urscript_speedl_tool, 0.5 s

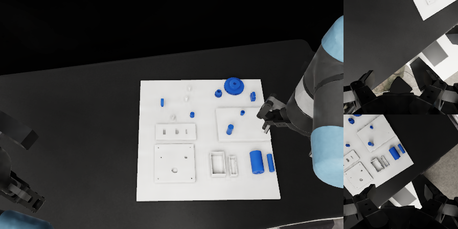R 225 585 264, 2 100 2, 85 -1 -53, 85. L -270 584 165, 2 100 1, 86 -2 -51, 85. Camera 900, 0 88 48, 100 0 0

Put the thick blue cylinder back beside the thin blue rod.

speedl(in_tool([0.001, 0.000, 0.000, 0.01, -0.01, -0.01]), a=5) # right
rq_move(1) # right
speedl(in_tool([0.000, 0.000, 0.000, 0.00, 0.00, 0.00]), a=5) # left
rq_move(1) # left
